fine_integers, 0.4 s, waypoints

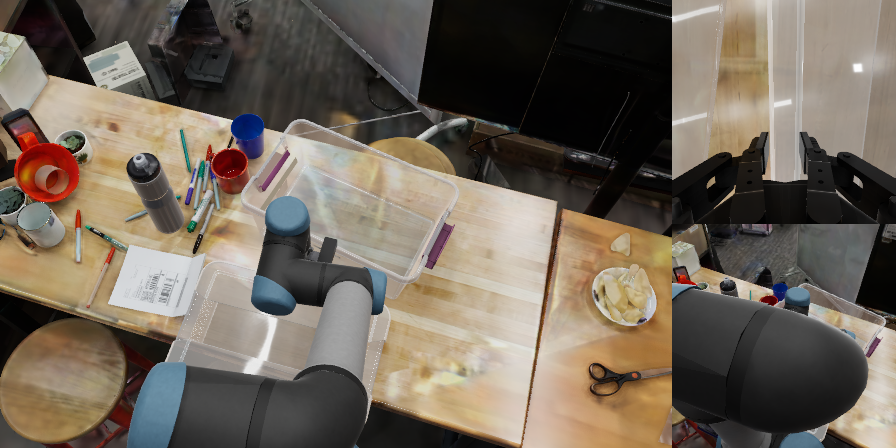R 354 174 80, -1 0 -100, -100 1 1, 27. Camera -116 -39 1270, 46 12 -88, 26 -97 0
35377,17396,8012,22113,-22242,-71,2728

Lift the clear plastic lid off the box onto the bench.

35184,17344,4012,22127,-22208,-88,110
